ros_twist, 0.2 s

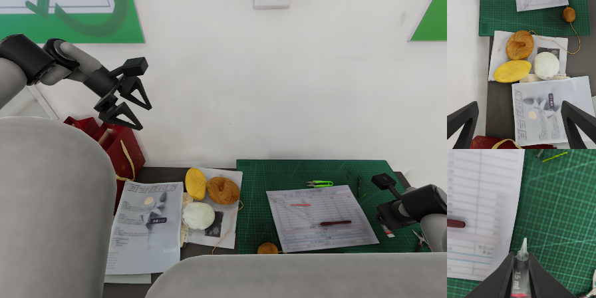R 372 -401 58, 28 0 -96, 22 -97 7, 14. L 503 262 352, -2 -57 -82, -100 3 0, 79. Base. Camera 62 58 678, 70 1 -71, 0 -100 -2

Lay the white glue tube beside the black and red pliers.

right_twist: {linear: {x: -0.089, y: -0.017, z: -0.016}, angular: {x: 0.04, y: 0.03, z: -0.33}}
right_gripper: {position: 0.007}
left_twist: {linear: {x: 0.000, y: 0.000, z: 0.000}, angular: {x: 0.00, y: 0.00, z: 0.00}}
left_gripper: {position: 0.078}
cmd_vel: {linear: {x: 0.000, y: 0.000}, angular: {z: 0.00}}
